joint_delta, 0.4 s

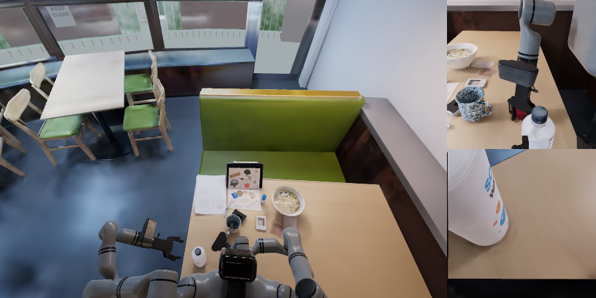R joints 59 114 -152 -90 -137 -69 214, 224 34 17, 12 21 -97, 87 -50 0, 33. L joints 3 -74 77 75 66 108 -83, 183 258 227, 0 -82 -57, -100 0 0, 66. Camera -73 56 1288, 65 2 -76, 6 -100 2

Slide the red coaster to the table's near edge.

R450457466417469489529501
